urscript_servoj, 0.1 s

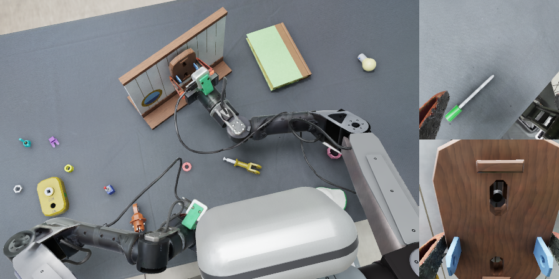R joints 10 164 -87 -125 -56 98, 598 24 176, 91 41 -2, 41 -91 0, 82. L joints -4 138 -19 53 88 -68, 180 94 111, 14 -43 -89, -72 -66 21, 89. Camera 164 69 1029, 26 -7 -96, -25 -97 0
servoj([0.1779, 2.8652, -1.5108, -2.1853, -0.9706, 1.7072]) # right
rq_move(22) # right
servoj([-0.0722, 2.4155, -0.3235, 0.9279, 1.5396, -1.1860]) # left
rq_move(1) # left

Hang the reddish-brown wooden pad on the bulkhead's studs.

servoj([0.1851, 2.8734, -1.5319, -2.1843, -0.9604, 1.7136]) # right
rq_move(79) # right
